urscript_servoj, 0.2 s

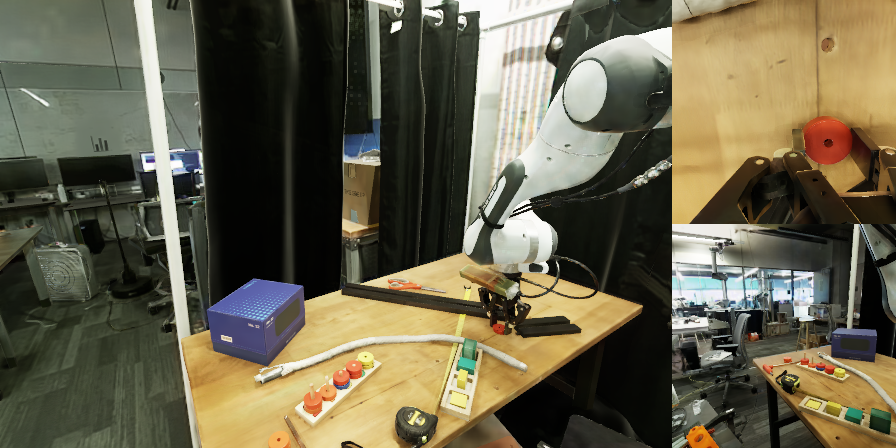R joints -26 22 -15 -129 10 150 57, 400 -362 14, -1 0 -100, 96 -29 -1, 36. Camera 137 472 527, 70 -66 -27, -70 -72 -5
servoj([-0.4568, 0.3808, -0.2626, -2.2549, 0.1751, 2.6146, 1.0007])
rq_move(146)

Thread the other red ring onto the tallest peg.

servoj([-0.4513, 0.3605, -0.2694, -2.2612, 0.1652, 2.6014, 1.0075])
rq_move(255)
